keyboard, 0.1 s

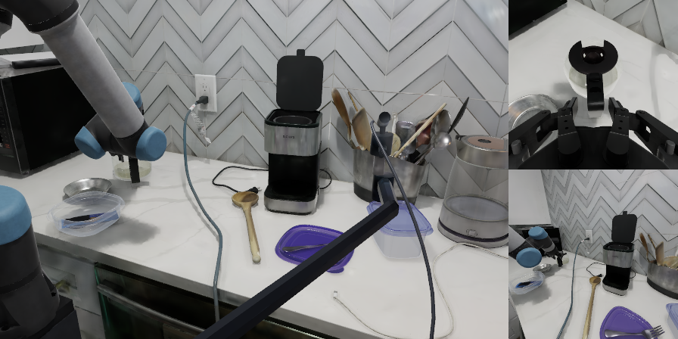R -367 441 1204, -19 76 61, 96 0 29, 46. Camera 544, 0 37 93, 100 0 0

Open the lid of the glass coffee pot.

> d1 r4 w7 k4 l1
